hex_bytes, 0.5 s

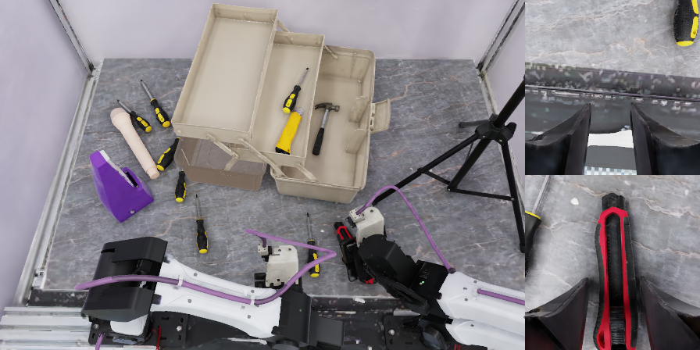R 182 943 335, -31 64 70, 91 0 40, 51. L 8 884 216, -4 77 64, 100 0 6, 35. Camera 962, -2 87 50, 100 3 0

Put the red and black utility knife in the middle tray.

8277FD8017FB8077FCE158008008008008008009DF
